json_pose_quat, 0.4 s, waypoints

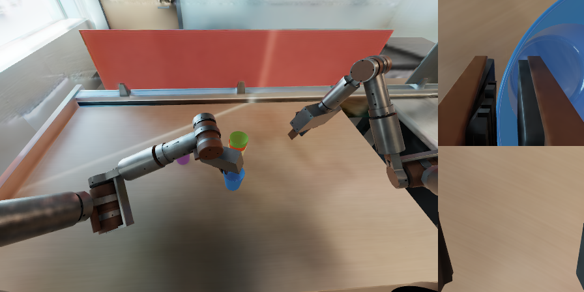R 661 -311 193, 19 23 -95, 46 -88 -12, 43. L 557 -40 106, 19 -23 -96, -45 -88 12, 7. Base. Head 0 47. Camera 153 1 678, 67 -3 -74, -2 -100 2
{"right": {"position": [0.661, -0.311, 0.193], "rotation": [0.092, -0.962, -0.229, -0.120], "gripper": 0.043}, "left": {"position": [0.557, -0.040, 0.106], "rotation": [0.090, 0.963, -0.224, 0.119], "gripper": 0.007}, "base": [0.000, 0.000, 0.000], "head": [0.000, 0.820]}

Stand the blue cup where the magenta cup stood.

{"right": {"position": [0.661, -0.311, 0.192], "gripper": 0.044}, "left": {"position": [0.557, -0.046, 0.105], "rotation": [0.090, 0.964, -0.222, 0.119], "gripper": 0.000}}
